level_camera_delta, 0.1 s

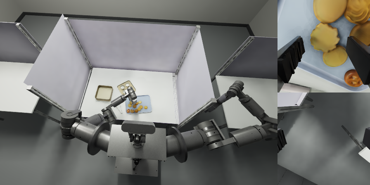R 635 1057 392, 0 100 1, 81 -1 58, 96. L -73 1379 592, 1 100 0, 61 0 -79, 51. Camera 1428, 1 89 46, 100 -1 0

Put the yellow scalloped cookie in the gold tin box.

L500521499500500500501
